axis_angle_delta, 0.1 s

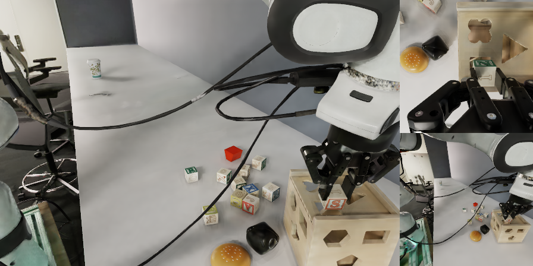R 482 -414 172, 12 16 -98, 79 -61 0, 30. Camera 110 -574 458, 52 73 -45, 81 -59 -4

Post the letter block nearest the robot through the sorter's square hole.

position: 0.1 -0.1 -0.7; rotation: -0.74 -0.67 -0.07 1.2; gripper: 0.0
